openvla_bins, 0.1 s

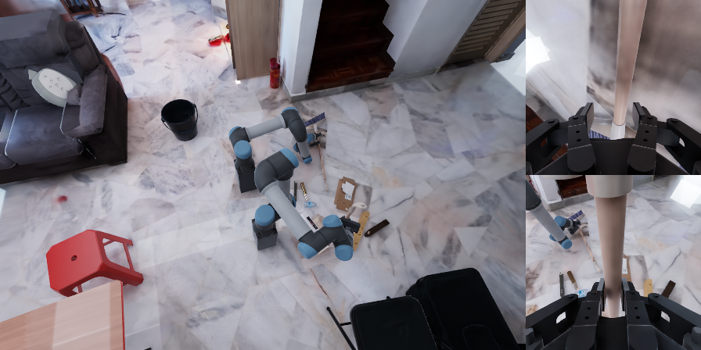R 439 235 1358, 32 -35 88, 93 31 -21, 16. L 503 -363 2391, 46 -20 87, -79 35 50, 45. Camera 1945, 0 -50 -86

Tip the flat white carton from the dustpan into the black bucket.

128 128 128 128 128 128 0 128 127 127 128 128 128 255
